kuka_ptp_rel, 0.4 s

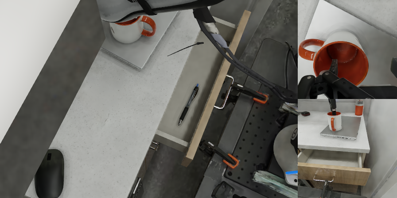R joints -19 10 14 -118 -4 127 63, 574 -59 290, 0 -1 -100, 92 39 0, 83. Camera 294 311 1058, 13 -27 -95, -90 -43 0

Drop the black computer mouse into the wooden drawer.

PTP_REL {A1 0.03, A2 -2.73, A3 0.23, A4 2.55, A5 0.95, A6 -5.32, A7 -0.37}
